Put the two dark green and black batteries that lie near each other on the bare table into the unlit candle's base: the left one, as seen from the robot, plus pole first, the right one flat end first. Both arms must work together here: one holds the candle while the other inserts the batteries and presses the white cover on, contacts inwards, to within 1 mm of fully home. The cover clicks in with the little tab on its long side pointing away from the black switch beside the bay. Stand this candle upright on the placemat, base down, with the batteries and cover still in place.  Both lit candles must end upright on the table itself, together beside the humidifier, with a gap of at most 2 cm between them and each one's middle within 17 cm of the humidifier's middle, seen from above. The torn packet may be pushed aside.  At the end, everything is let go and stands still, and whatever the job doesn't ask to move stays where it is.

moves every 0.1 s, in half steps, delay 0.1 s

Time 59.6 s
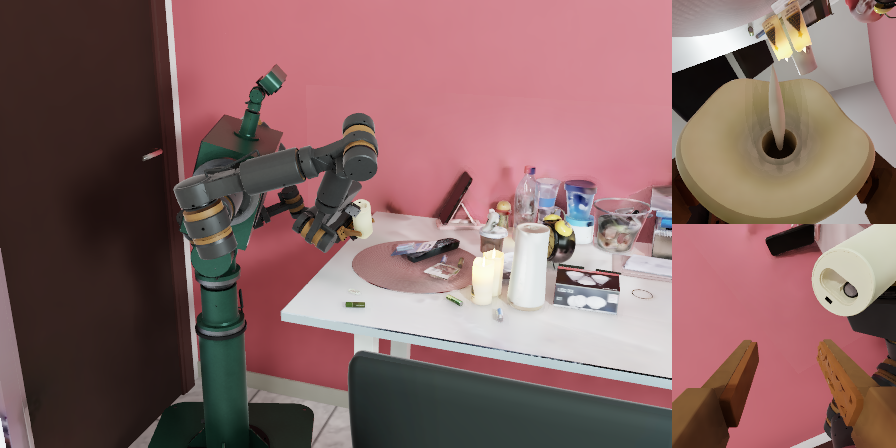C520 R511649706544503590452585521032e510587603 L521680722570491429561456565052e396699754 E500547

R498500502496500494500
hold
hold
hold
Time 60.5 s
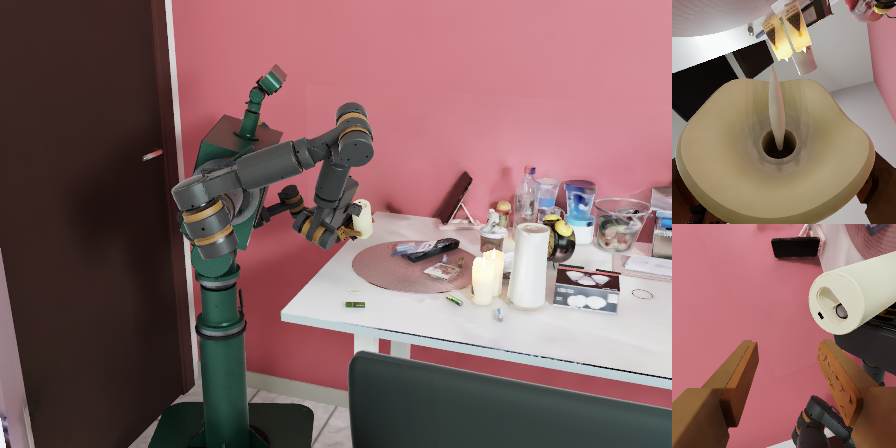C520 R512653706545508589463593510032e506582609 L521680722570491429561456565052e396699754 E500547

R512566492455502483500e477472531
R511578482445500482500e469466533
R513584470439500480500e463464539
R513584456435500482500e459462543
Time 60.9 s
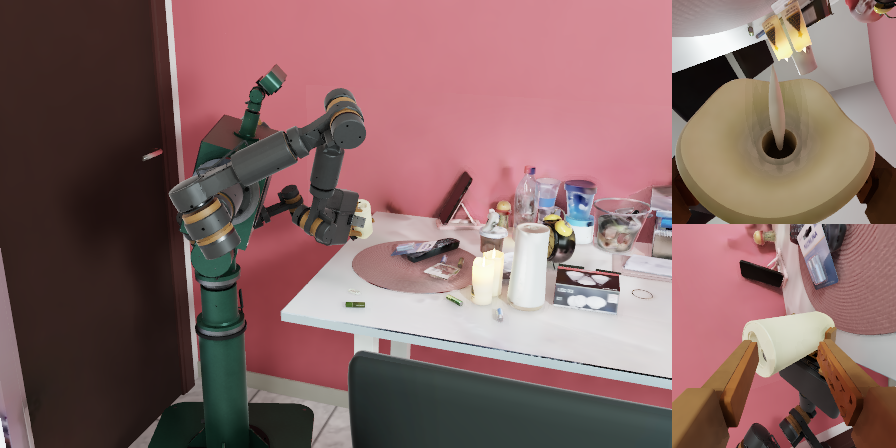C520 R514669702550535580476594474032e500576615 L521680722570491429561456565052e396699754 E500547

R512584442431496482500e453462544
R508578428431494486500e450464546
R503570418434494490500e446464548
R499560412436494496500e444468548
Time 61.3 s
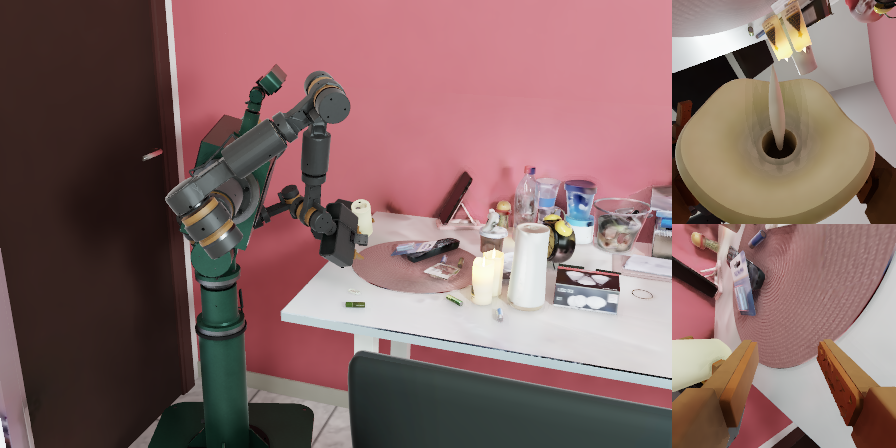C520 R517687688553565554488569429032e490567625 L521680722570491429561456565052e396699754 E500547

R493548410438494500500e441470544
R487536412444492504500e443476544
R481528419452492508500e445480542
R480518429458494507500e449486540
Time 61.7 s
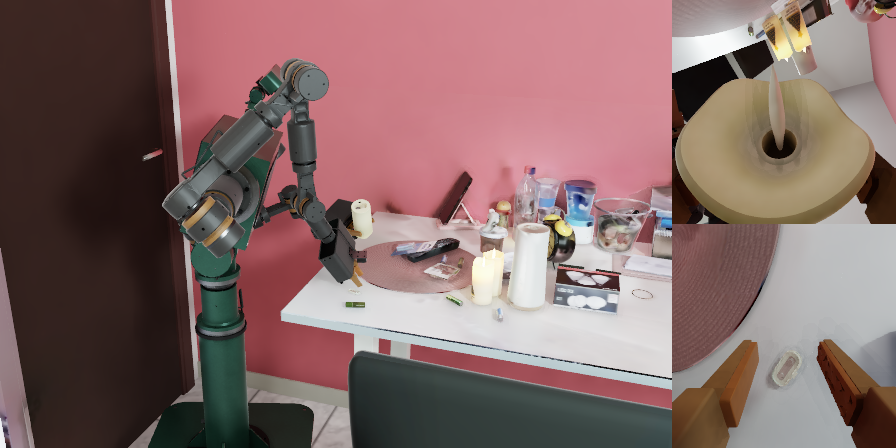C520 R514698668549584522492530405032e478562634 L521680722570491429561456565052e396699754 E500547

R476514439466496509500e455490534
R478510451474496509500e461492529
R481506463480496509500e467494523
R485502474486498506500e476496515
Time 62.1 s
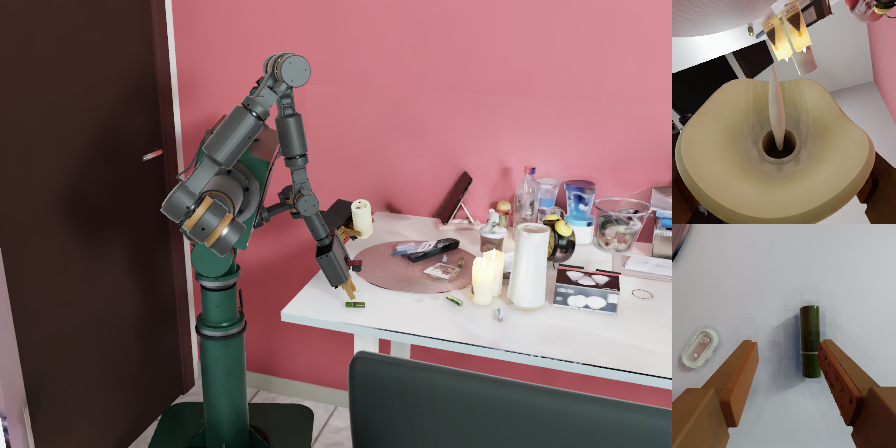C520 R509701655543590502494505400032e469559641 L521680722570491429561456565052e396699754 E500547

R494500486492500502500e486498508
R498500496e496500504
hold
hold
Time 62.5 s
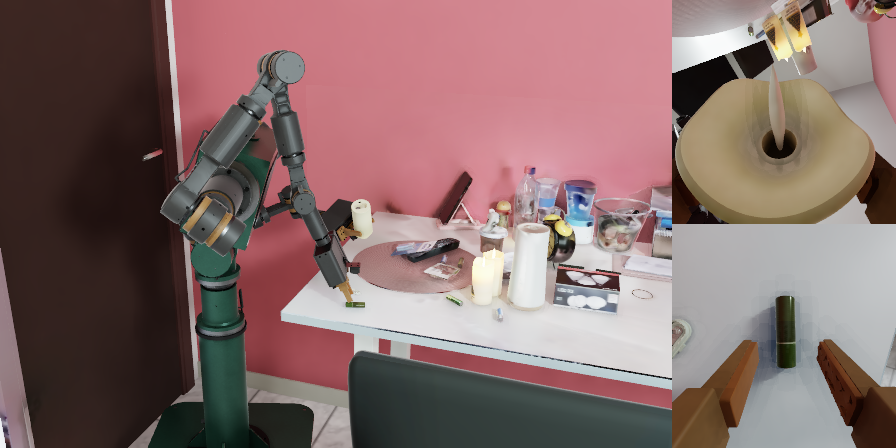C520 R508701652541591497494500400032e466559643 L521680722570491429561456565052e396699754 E500547

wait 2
R500502500
R500504500
R500506500500498502500
R500506502
R500506502
R500506500
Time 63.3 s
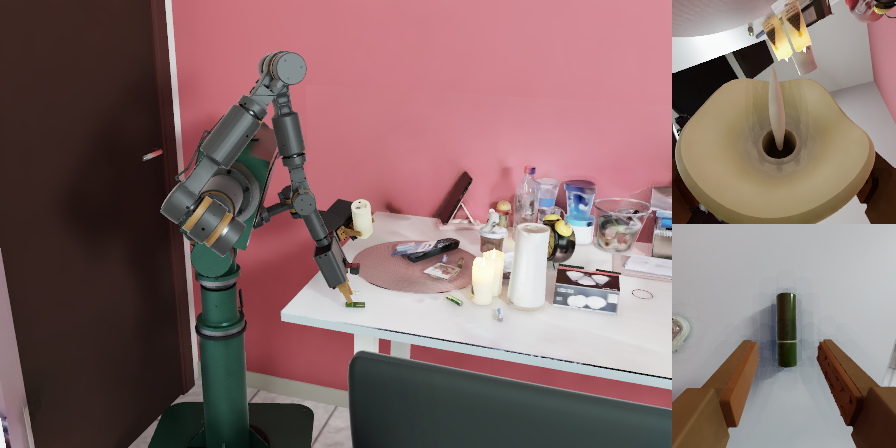C520 R508701652540591498495500400032e467559643 L521680722570491429561456565052e396699754 E500547

R500506500500498500500
R500506502
R500506502
R500504500
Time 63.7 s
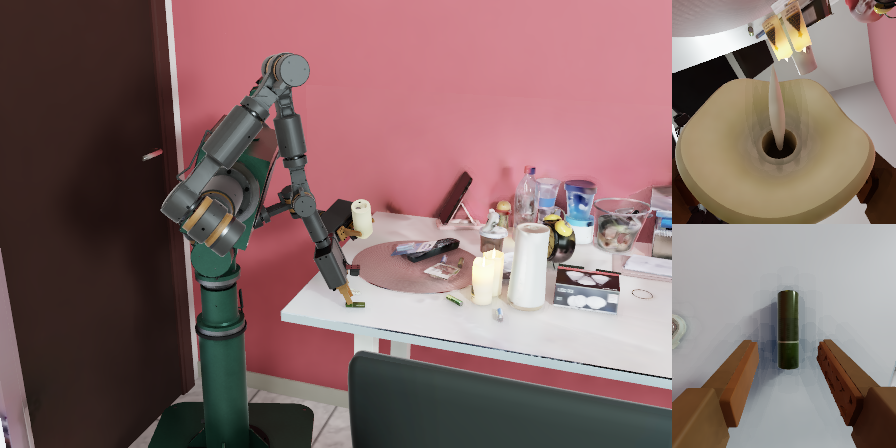C520 R508702652541591498496500400032e469560643 L521680722570491429561456565052e396699754 E500547

R500504500
R500506500
R500506500
R500506500
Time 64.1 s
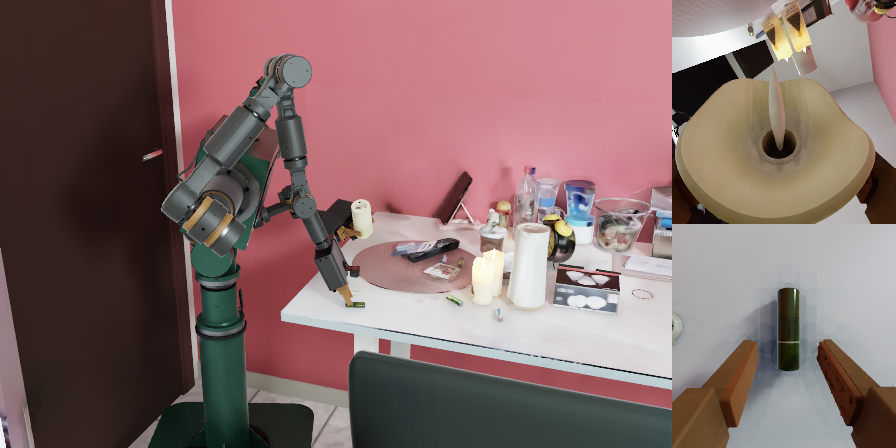C520 R508703652541591498496500400032e470561643 L521680722570491429561456565052e396699754 E500547

R500506500
R500506500
R500504502
R500504502
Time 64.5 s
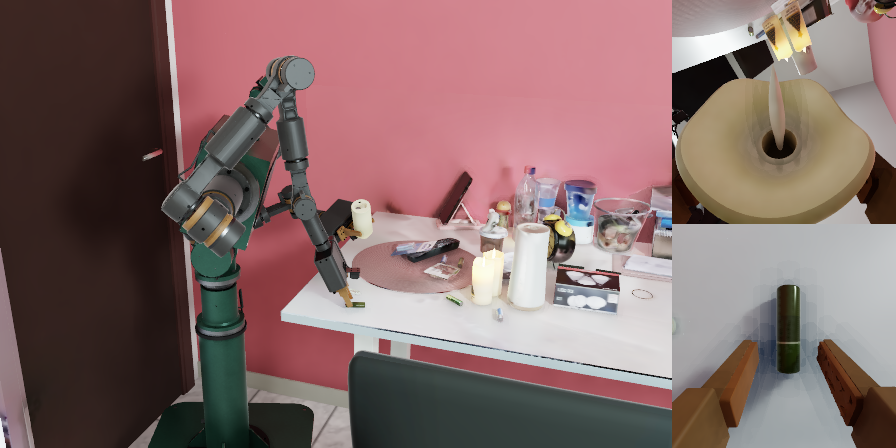C520 R508704652541591498496500400032e471562643 L521680722570491429561456565052e396699754 E500547

R500506500
R500506500
R500506500
R500506500
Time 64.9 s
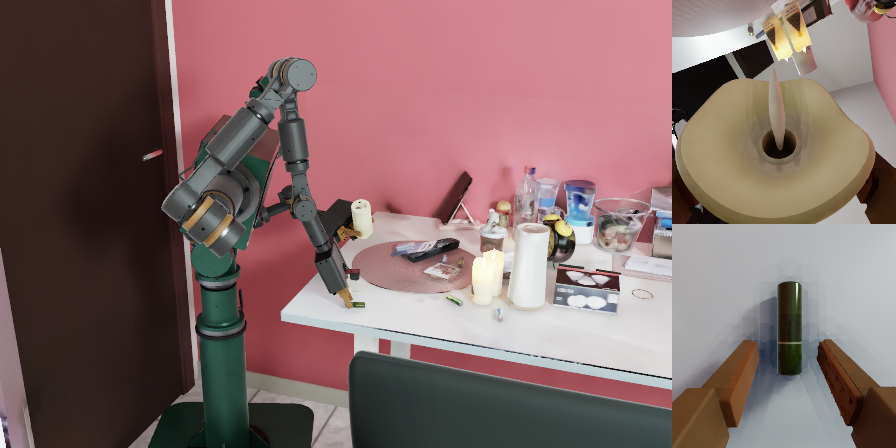C520 R508705653541591498496500400032e472562644 L521680722570491429561456565052e396699754 E500547

R500506500
R500506500
R500506500
R500504500
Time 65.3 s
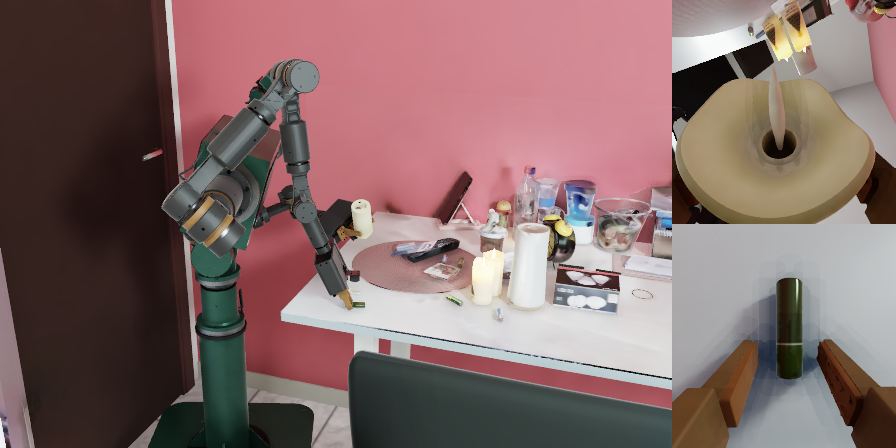C520 R508706652541591498496500400032e473563644 L521680722570491429561456565052e396699754 E500547

R500500500
hold
R500500500
R500498500
hold
R500498500500500500495
R498500500500500500495
R500500500500500500492
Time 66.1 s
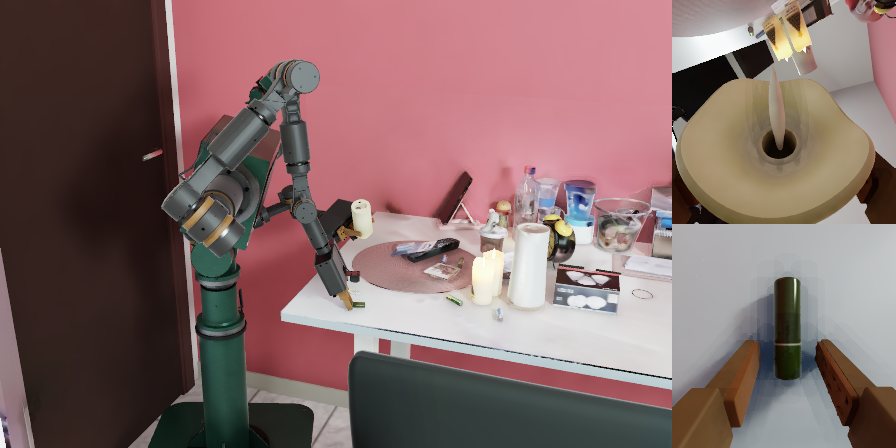C520 R508707652541591498496500400029e473563644 L521680722570491429561456565052e396699754 E500547

R500500500500500500492
R500500500500500500492
R500500500500500500492
R500500500500500500492
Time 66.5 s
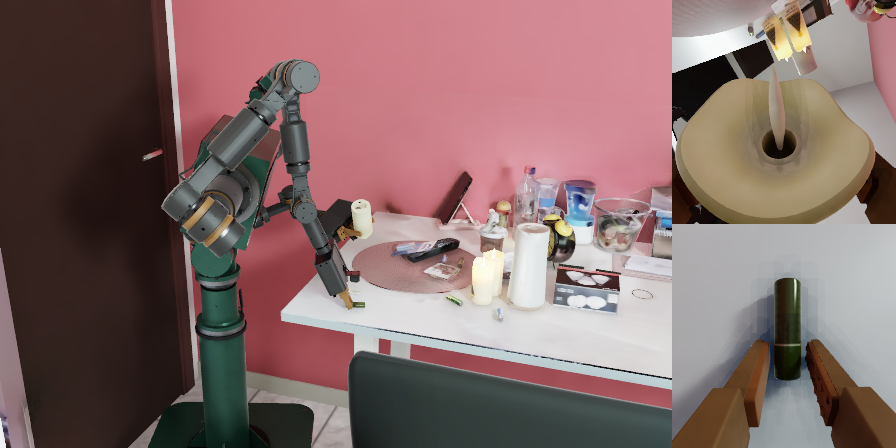C520 R508706652541591498496500400018e473563644 L521680722570491429561456565052e396699754 E500547

R500500500500500500493
R500500500500500500494
R500500500500500500495
R500500500500500500495
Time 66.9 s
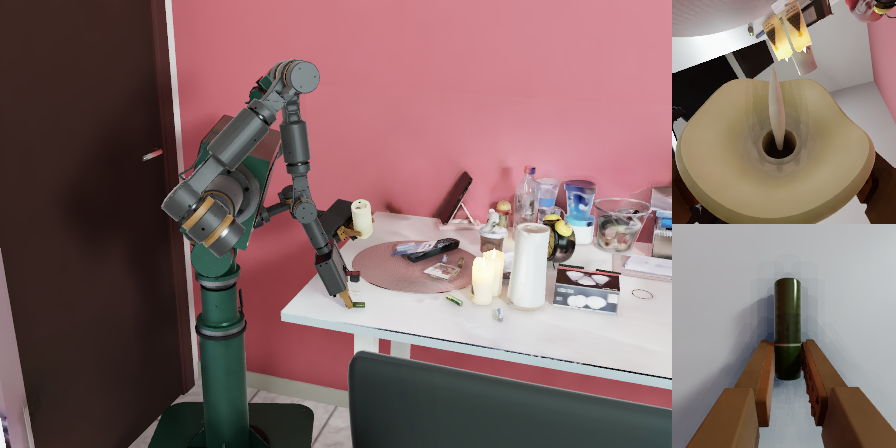C520 R508706652541591498496500400013e473563644 L521680722570491429561456565052e396699754 E500547

R500484500500500500506
R500466500
R502448502
R502438502
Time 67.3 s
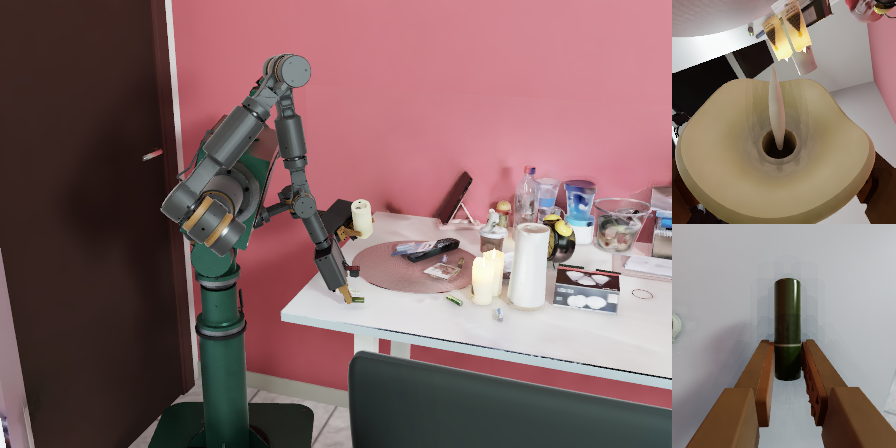C520 R507702652540592498496499400013e467559643 L521680722570491429561456565052e396699754 E500547

R504428500
R506420500
R506452502
R506486502
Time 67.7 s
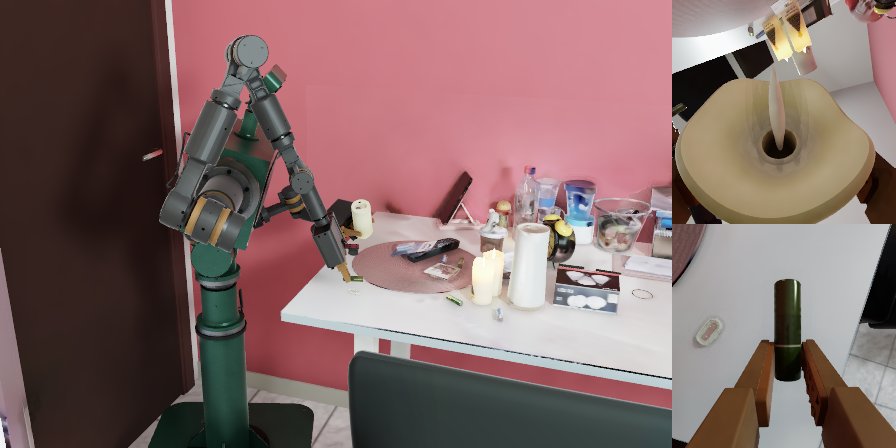C520 R507687652540592498496500400013e449551640 L521680722570491429561456565052e396699754 E500547

hold
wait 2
R496504506502502504500e510500494
R479516523511506518500e531500483
R458526545521510531500e559500466
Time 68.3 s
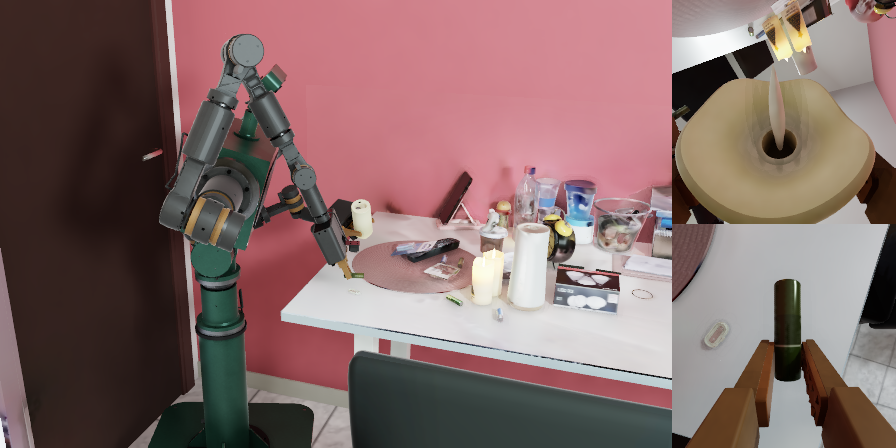C520 R506687654538593499494501400013e449551638 L521680722570491429561456565052e396699754 E500547

R438530570532518545500e583506455
R425520597540522559500e602516443
R420500619548524568500e620530430
R430470632557528574500e627546422
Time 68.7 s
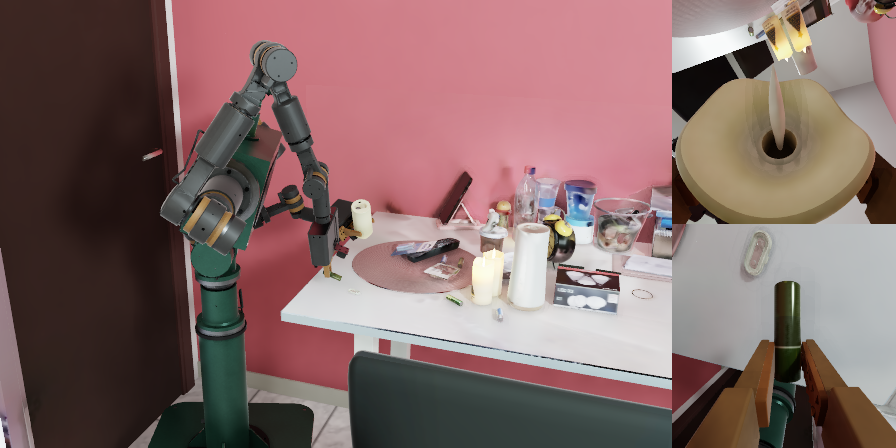C520 R492692672501597522476522406013e467554627 L521680722570491429561456565052e396699754 E500547

R453438638561530578500e629564418
R486410633565534578500e625580414
R530390613569538574500e613592414
R571384584566538566500e595598419
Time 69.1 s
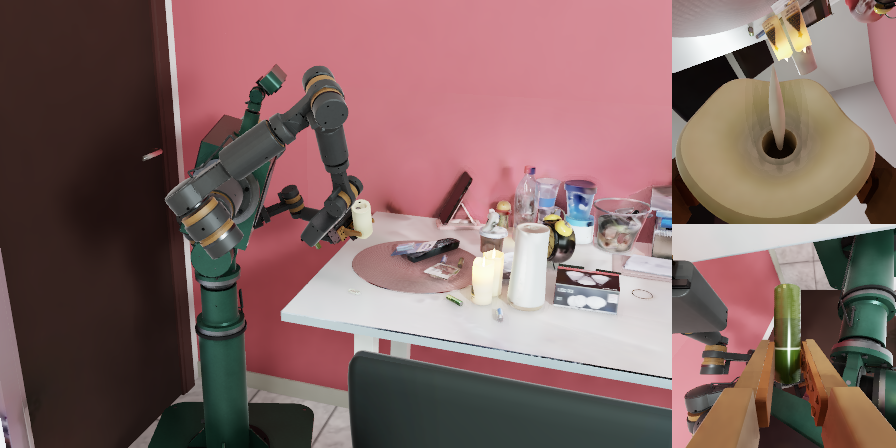C520 R484675701463563569436537432013e493568610 L521680722570491429561456565052e396699754 E500547

R602394551562540556500e579600423
R617414520556538548500e562594434
R614438498545534538500e544582446
R592464487531526525500e529562459
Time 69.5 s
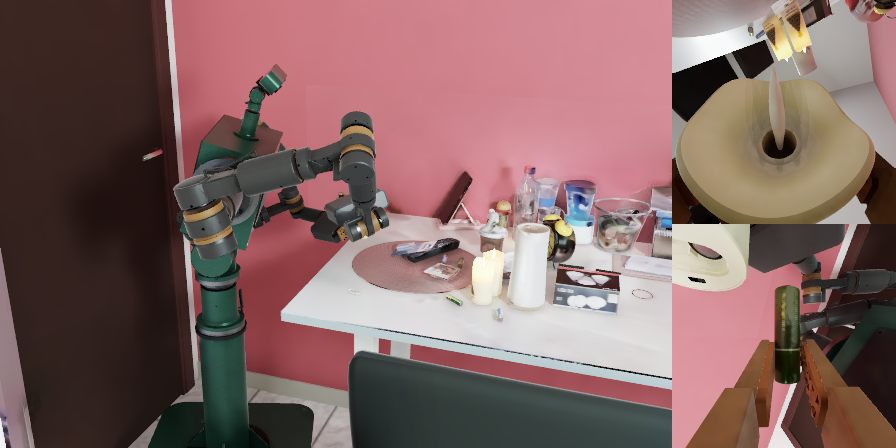C520 R506653711472509596408527470013e509587595 L521680722570491429561456565052e396699754 E500547

R556482488516514513500e515536475
R520494495506506506500e506512492
hold
hold
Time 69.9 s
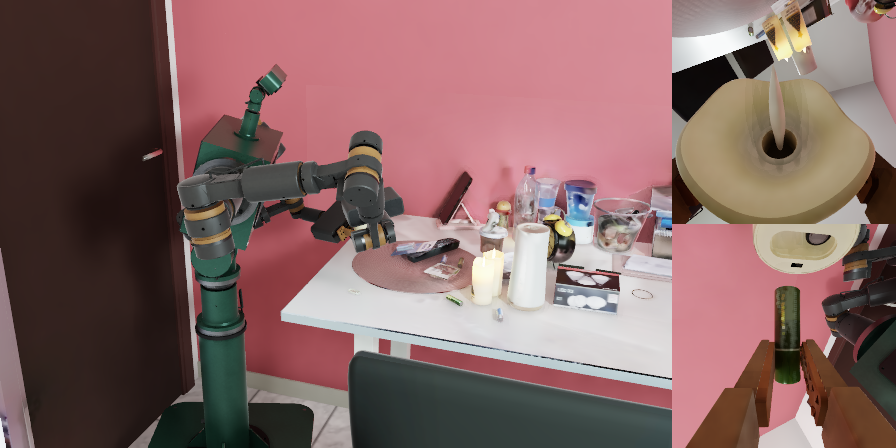C520 R516649709482496598404521483013e513594590 L521680722570491429561456565052e396699754 E500547

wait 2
R500502500
R500504502
R500506502
R500506502
R500504502
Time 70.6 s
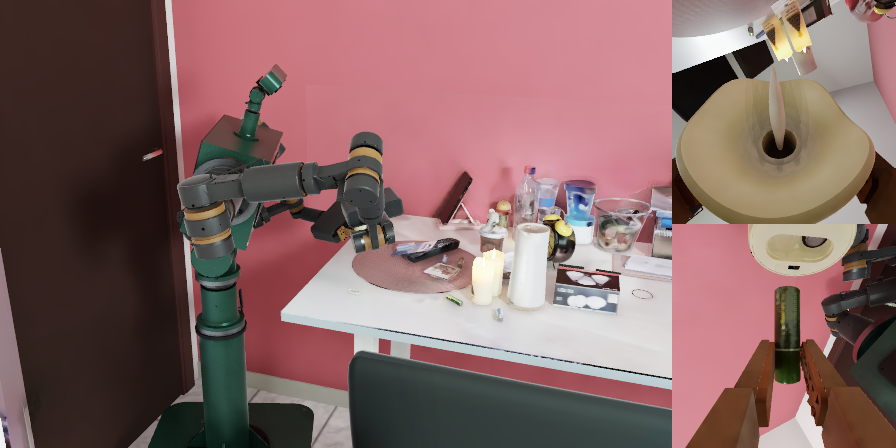C520 R516650709481496598404521483013e513595590 L521680722570491429561456565052e396699754 E500547

R502504502
R502506502
R500506502
R500504504
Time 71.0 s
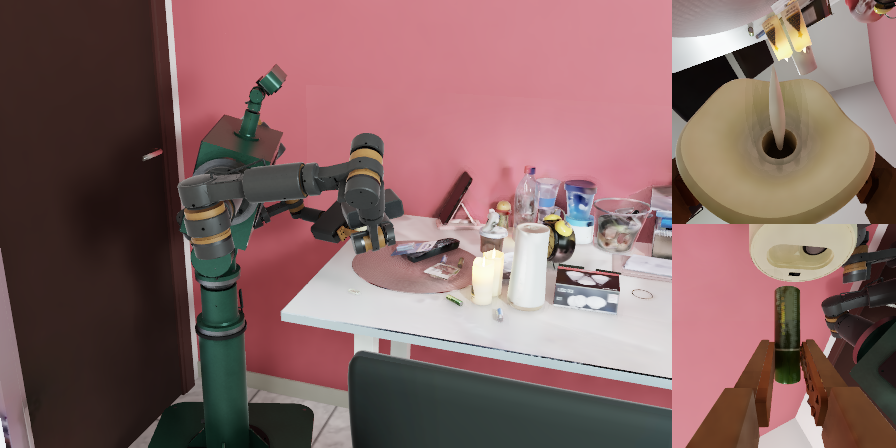C520 R516651710481496598404521483013e513596591 L521680722570491429561456565052e396699754 E500547

R500504504
R500504502
R500504502
R500506502
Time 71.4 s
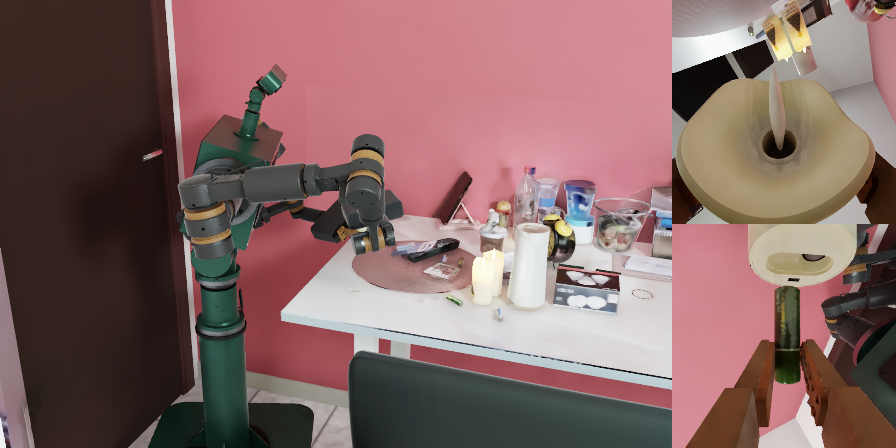C520 R516652710481496598404521483013e514597591 L521680722570491429561456565052e396699754 E500547

R500506502
R500504502
R500504502
R500506502
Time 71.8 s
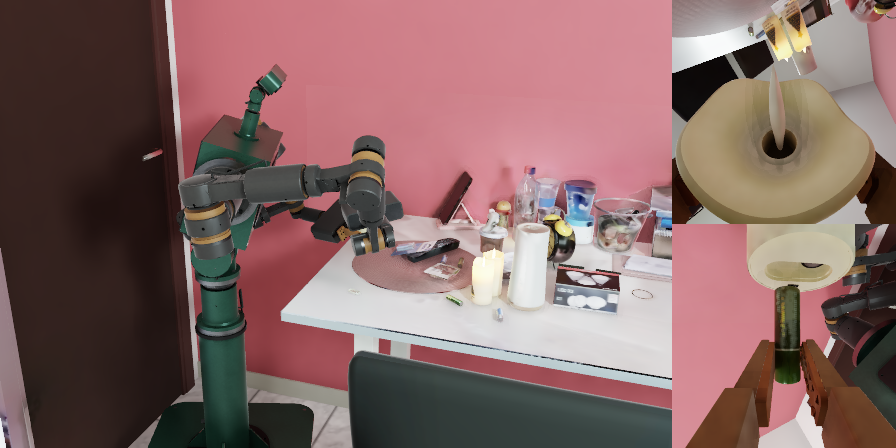C520 R516653711481496598404521483013e514597592 L521680722570491429561456565052e396699754 E500547

R500506502
hold
R500502502
R502504502
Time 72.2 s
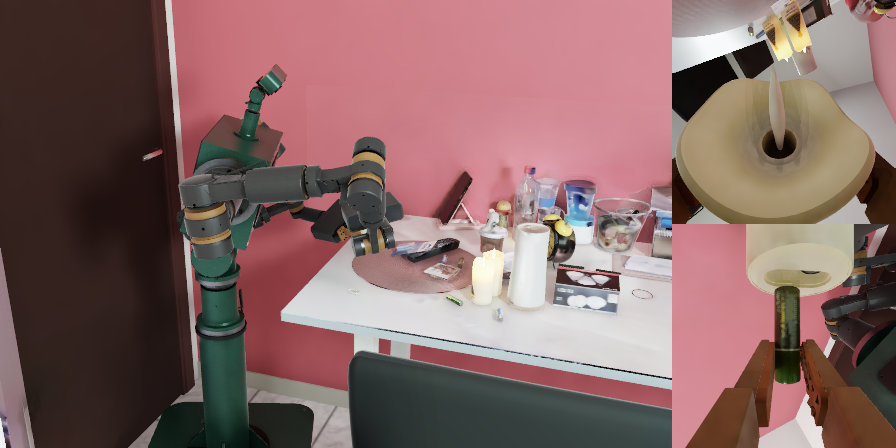C520 R516653711481496598404521483013e514598592 L521680722570491429561456565052e396699754 E500547

R502506502
R500506504
R500504504
R500504502
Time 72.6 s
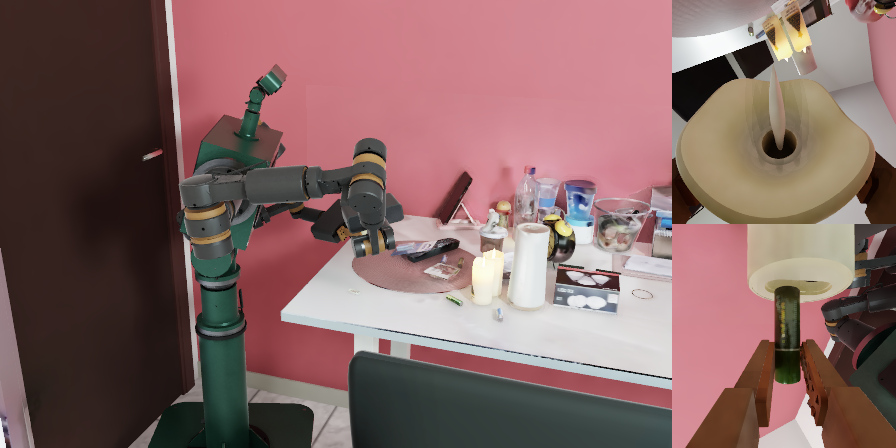C520 R516654711481496598404521483013e515599593 L521680722570491429561456565052e396699754 E500547

R500504502
R500504502
R500506502
R500506504
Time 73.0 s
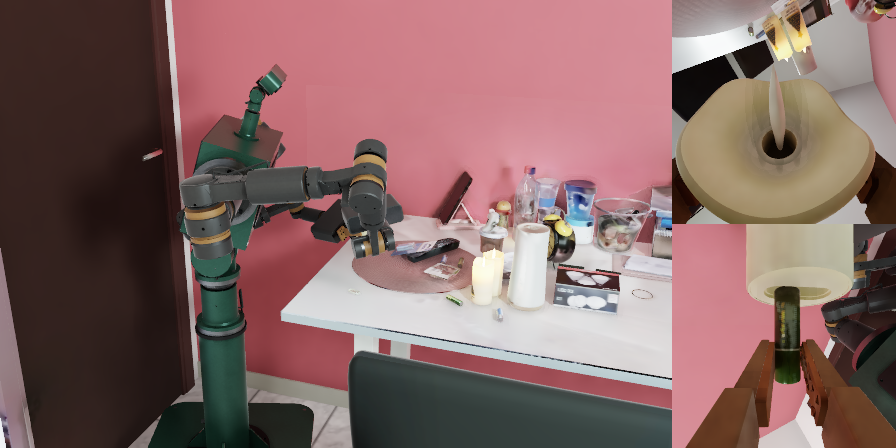C520 R516655712481496598404521483013e515599593 L521680722570491429561456565052e396699754 E500547

R500506504
R500504502
R502504502
R502506504
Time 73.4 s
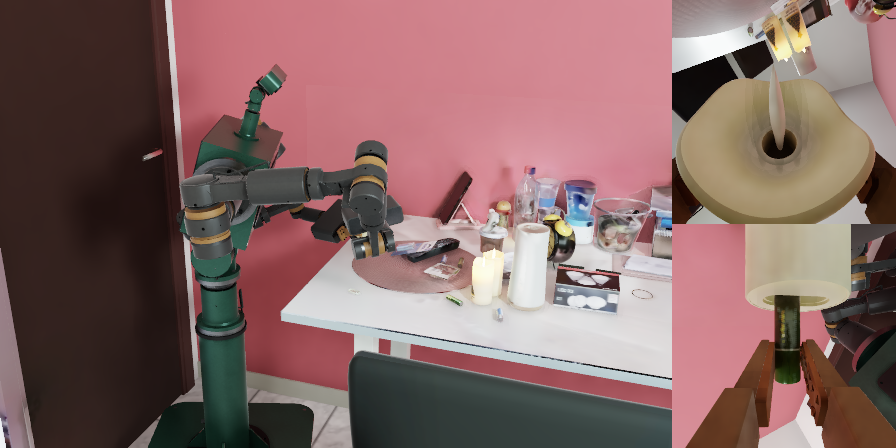C520 R517656712481496598404521483013e516600594 L521680722570491429561456566052e396699754 E500547

R500504504
R500504502
R500504502
R500506504
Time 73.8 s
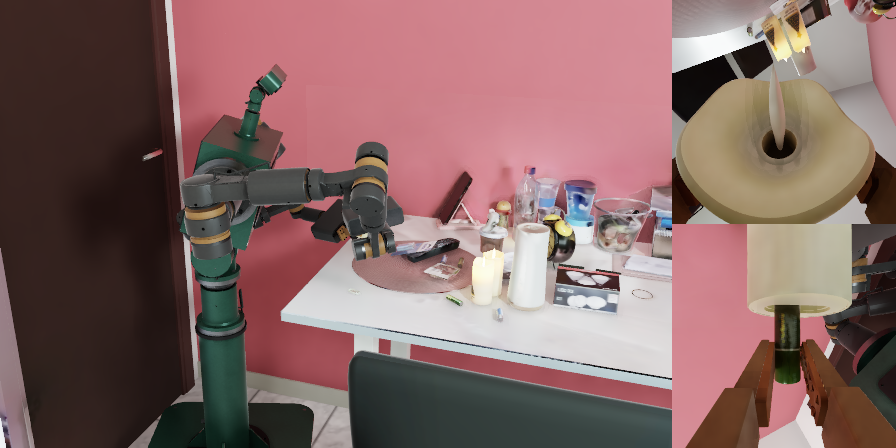C520 R517657713482496598404521483013e516601594 L521680722570491429561456566052e396699754 E500547

R500506504
R500504502
R500504502
R500504504
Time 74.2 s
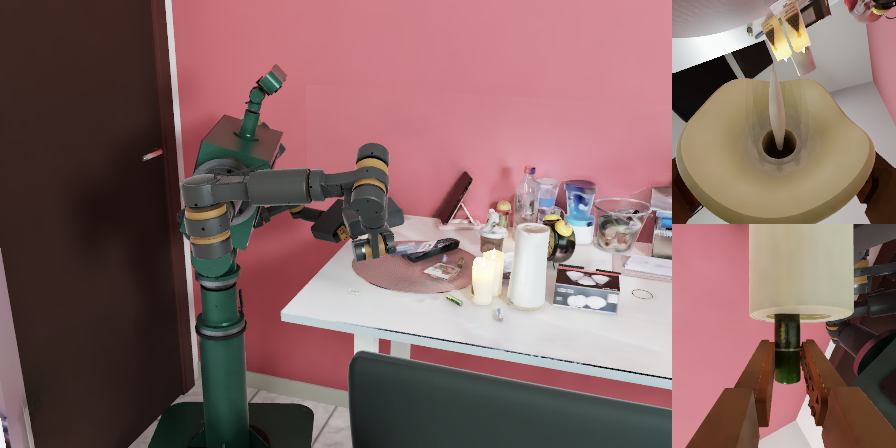C520 R517658713482496598404521483013e516602595 L521680722570491429561456566052e396699754 E500547

R500504504
R500506502
R500506502
R500504502
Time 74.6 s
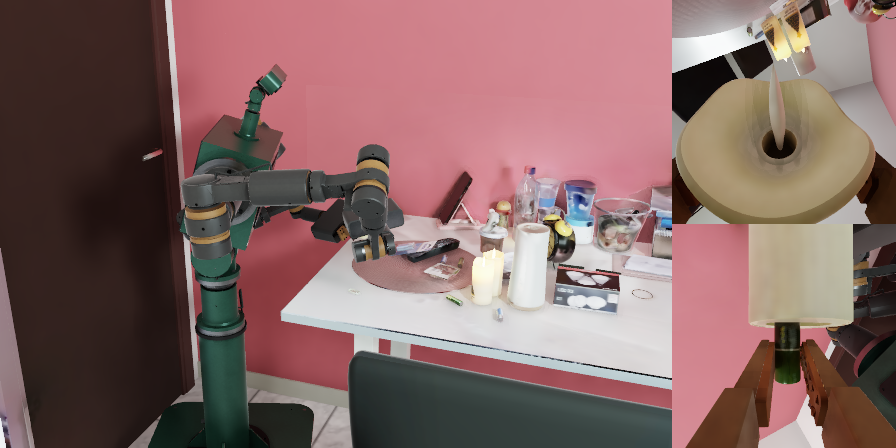C520 R517659714482496598404521483013e517603595 L521680722570491429561456566052e396699754 E500547

hold
hold
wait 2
R500500500500500500525
R500500500500500500525
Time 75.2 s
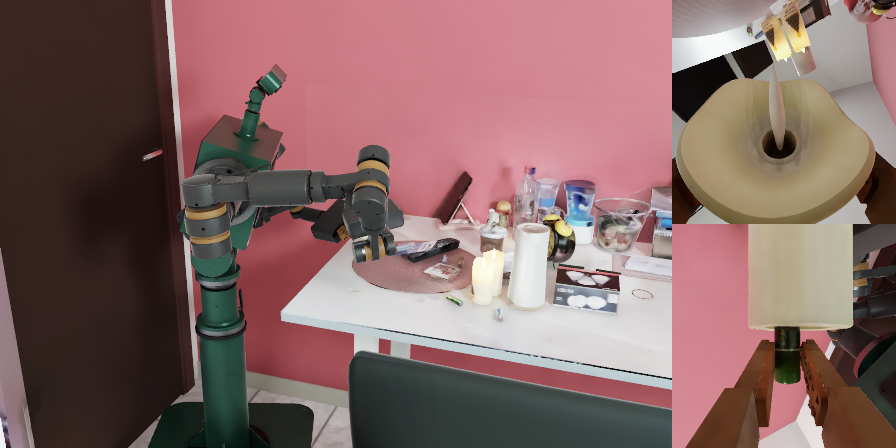C520 R517659714482496598404521483017e517603595 L521680722570491429561456566052e396699754 E500547

R500502500500500500516
R502500500500500500505
hold
hold
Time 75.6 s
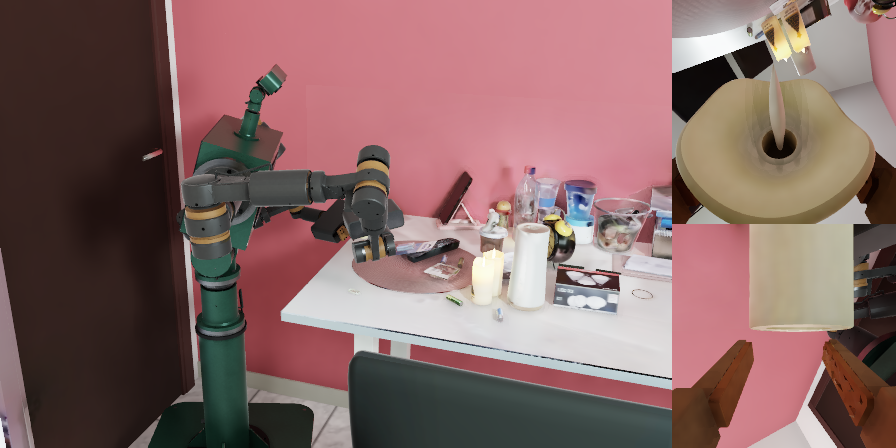C520 R517659714482496598404521483038e516602595 L521680722570491429561456566052e396699754 E500547

hold
R498486488
R495470478
R497452464
R496438452
R501464470493498536500
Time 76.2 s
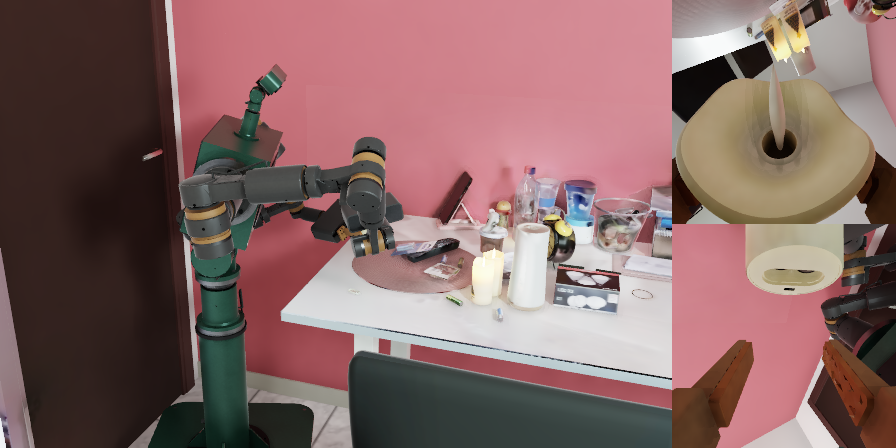C520 R516651708481495598404521483037e514597591 L521680723570491429561456566052e396699754 E500547

R504492494486498570500
R500502500485498577500
R500500500485496579500
R500500500493498542500
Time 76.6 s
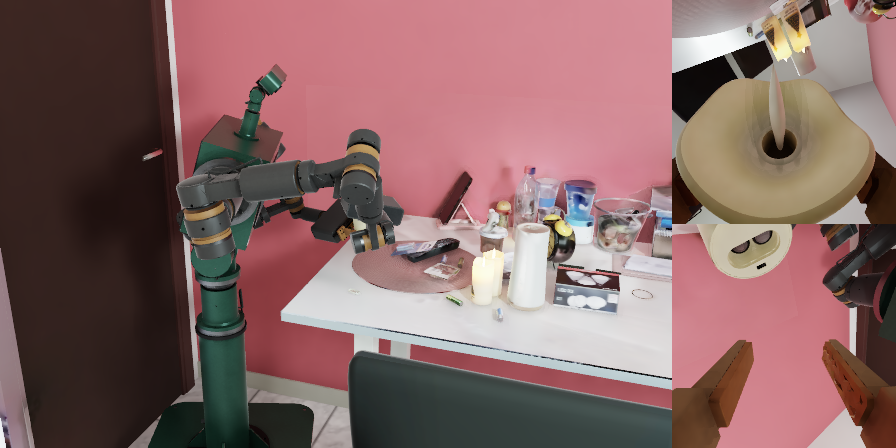C520 R516649706482495598407468481037e511593588 L521680722570491429561456566052e396699754 E500547

hold
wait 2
Re500498500
R498500500500498494500e500500500
R496498500502496488500e502504498
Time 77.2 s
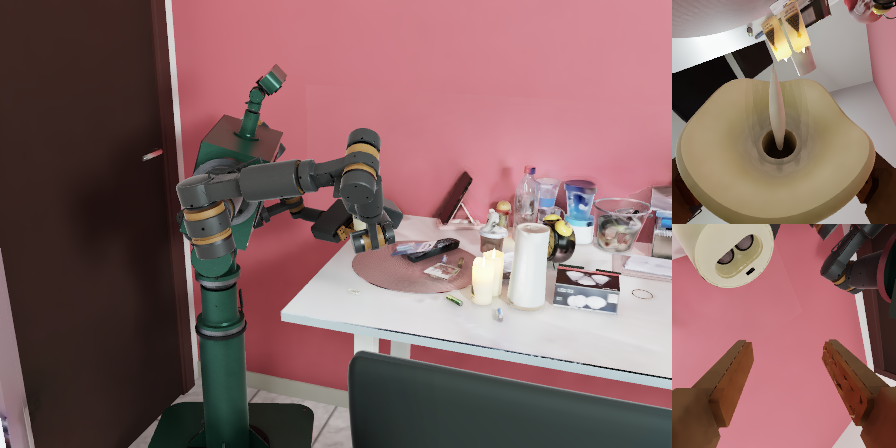C520 R516648706482495598411459481037e511593588 L521680722570491429561456566052e396699754 E500547

R496498500505496484500e504508500
R494500500507496480500e504510500
R492500500507494476500e506510498
R492500500509494470500e506512496
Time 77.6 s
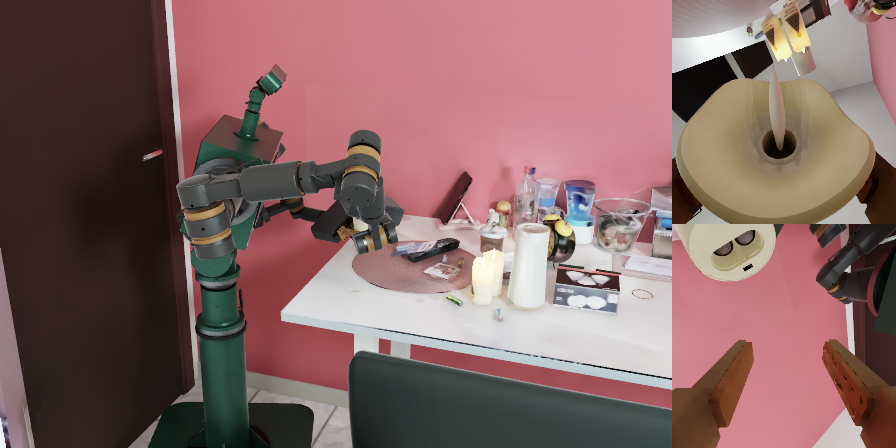C520 R514648706477495597406473477037e512594588 L521680722570491429561456566052e396699754 E500547

R492500500511494466500e506514496
R490500498513492462500e506516496
R490502498515492457500e508516496
R490504496515492455500e508518494
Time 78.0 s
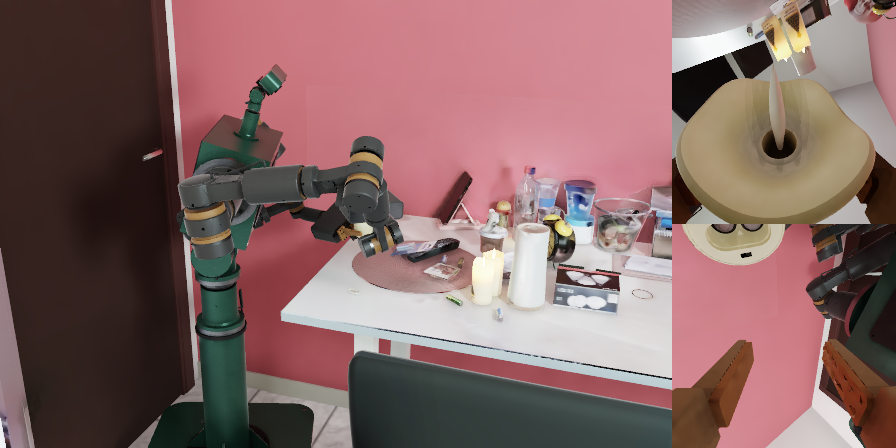C520 R512648706470494595405504470037e513597587 L521680722570491429561456566052e396699754 E500547

R488506494516492453500e508520494
R488508494518492451500e508522494
R488512492520490449500e508524494
R490512490522490447500e508524496
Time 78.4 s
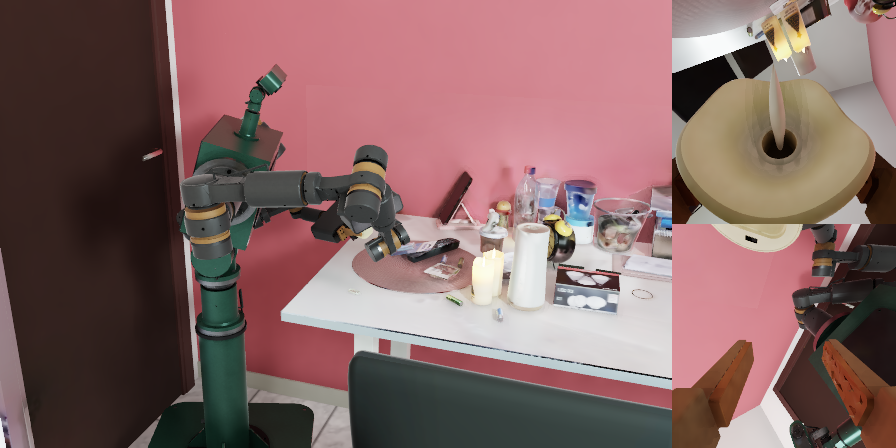C520 R509650704461494592416543467037e515601586 L521680722570491429561456566052e396699754 E500547

R490516490524490445500e508524494
R490518488526490443500e508526494
R492522486526490443500e506526492
R494524486526490443500e506526492
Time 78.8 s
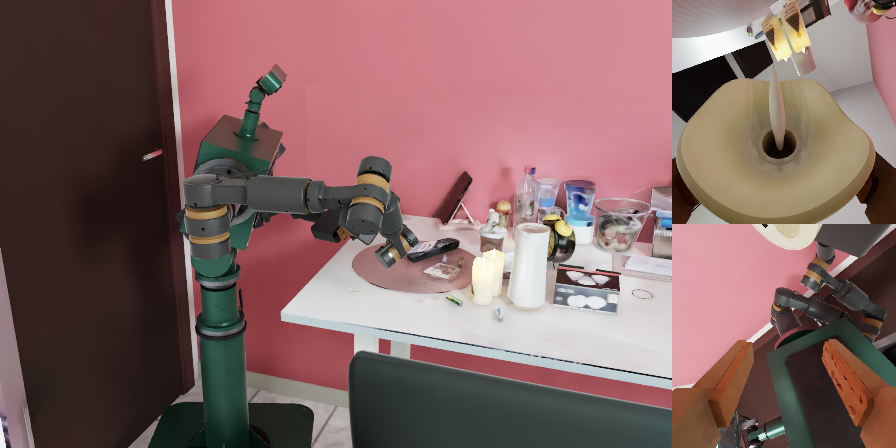C520 R506653702451497587447581473037e516607584 L521680722570491429561456566052e396699754 E500547

R493528484528490443500e506526492
R493532482528490443500e506528492
R495534482528488443500e506528492
R497534480530486445500e506528494
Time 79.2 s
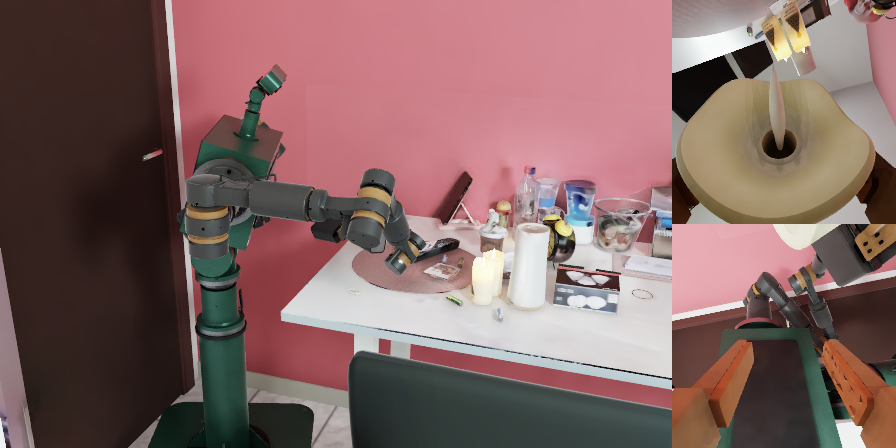C520 R504660698443503582491599491037e518612583 L521680722570491429561456566052e396699754 E500547

R499538480530486445500e504528494
R501542478528488447500e504528492
R501542478528488449500e502526492
R503544478528486449500e504528494
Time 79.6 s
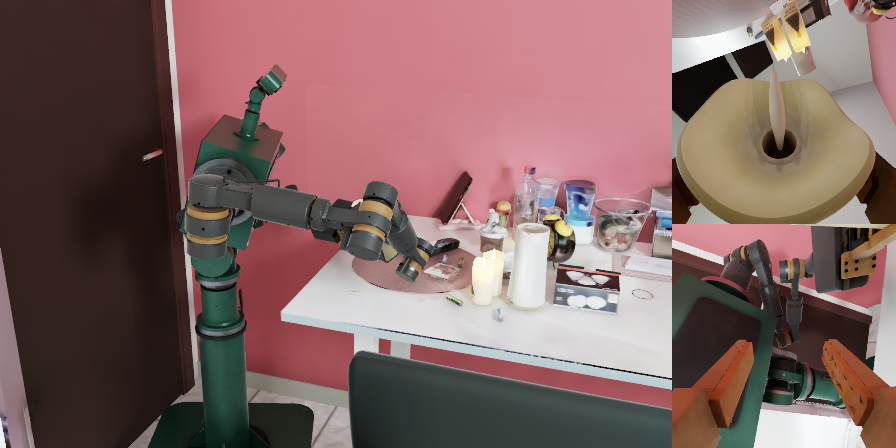C520 R504669693437510577534593515037e519618581 L521680722570491429561456566052e396699754 E500547

R503546476528484451500e502528494
R505546476526484453500e502528494
R507546476525484455500e502526492
R507544476525484459500e502524494
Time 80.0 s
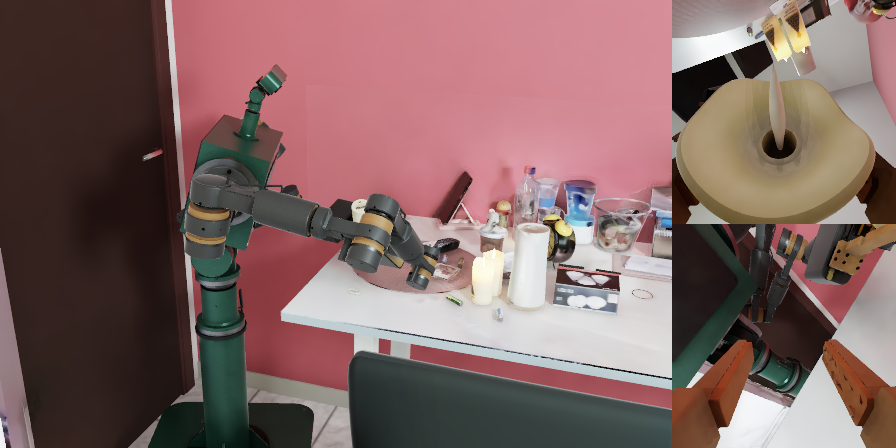C520 R505679688433520572562568540037e519624579 L521680722570491429561456566052e396699754 E500547

R507544476523484461500e500522494
R507542478523486463500e500522494
R507540478521486467500e500520494
R507540478517486469500e500520496
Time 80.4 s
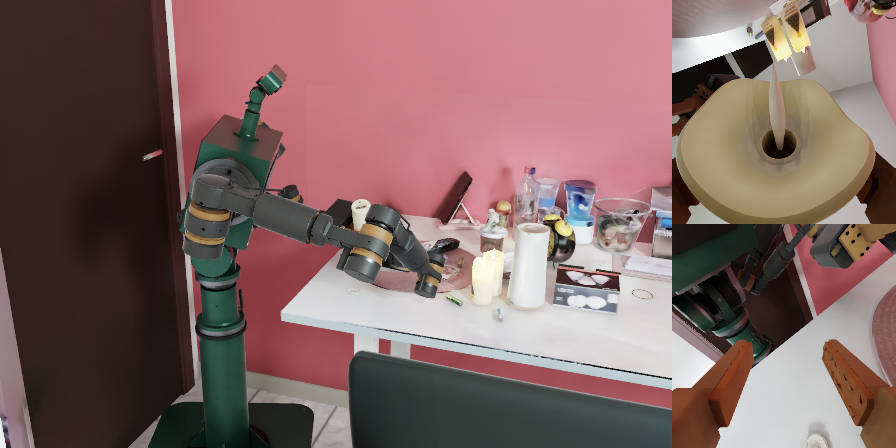C520 R507688682432528567572538558037e519629578 L521680722570491429561456566052e396699754 E500547

R507536480517486471500e500518496
R505532480515486475500e500516496
R505530482513488480500e500514496
R506526486511490482500e500512496
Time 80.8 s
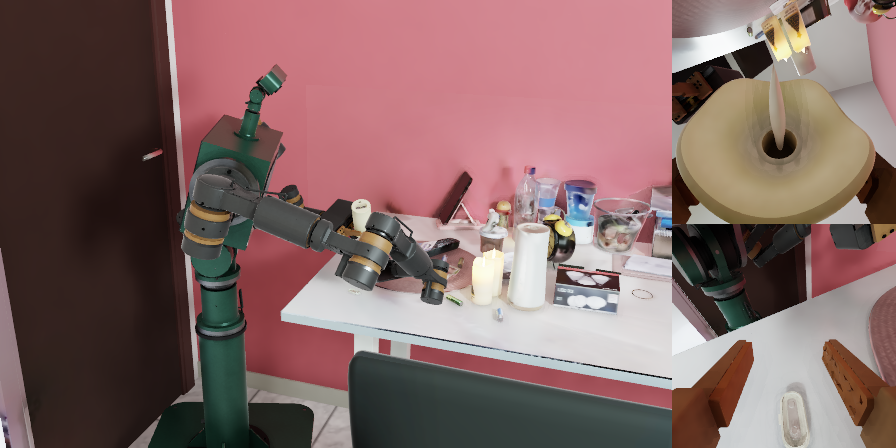C520 R508696678431534564571514569037e519632577 L521680722570491429561456566052e396699754 E500547

R504522488509492484500e498510496
R504516490508494488500e500506496
R502512492504496492500e500504498
R502506496e500504500
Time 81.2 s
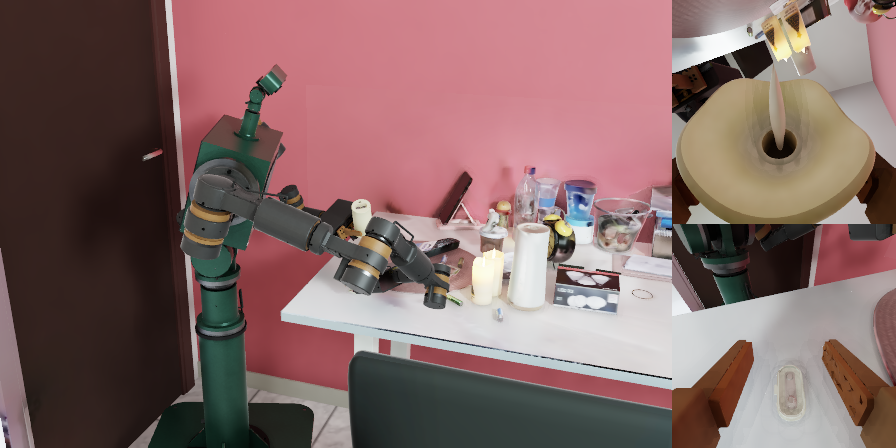C520 R509701675431538562567502574037e519634577 L521680722570491429561456566052e396699754 E500547

Re500502502
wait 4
R500502500
R500504500
R500506500
R502506500500498500500
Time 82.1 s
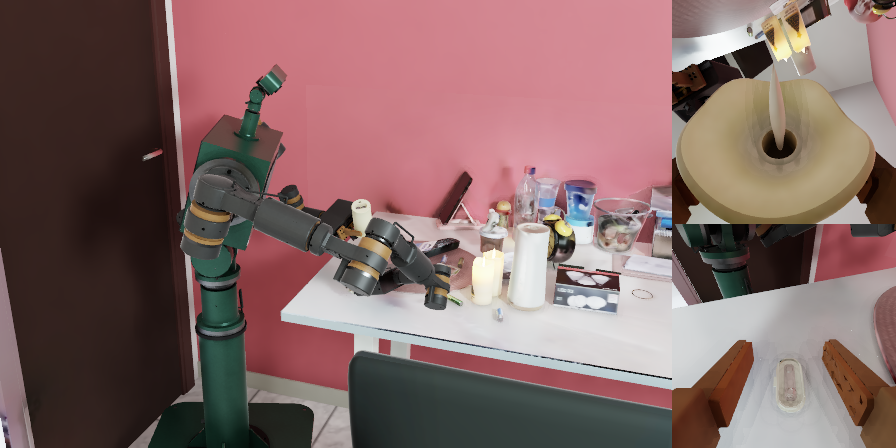C520 R509701675431538562567501574037e519635577 L521680722570491429561456566052e396699754 E500547

R502504500e504490514
R502504500e504488512
R500506498
R502506500
